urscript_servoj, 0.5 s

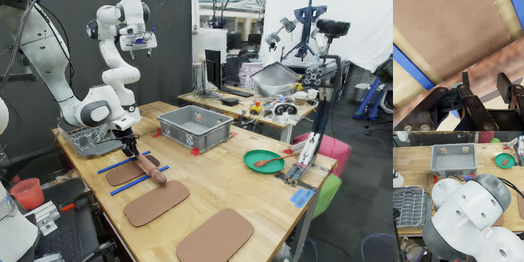R joints 67 32 -24 -141 24 177 51, 412 273 69, 21 -5 -98, 48 88 6, 41. Camera 219 -526 546, 51 75 -43, 81 -58 -5
servoj([1.1725, 0.5624, -0.4152, -2.4544, 0.4233, 3.0858, 0.8973])
rq_move(135)

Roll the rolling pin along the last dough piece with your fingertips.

servoj([1.1140, 0.5734, -0.3560, -2.4586, 0.4386, 3.1243, 0.8937])
rq_move(134)
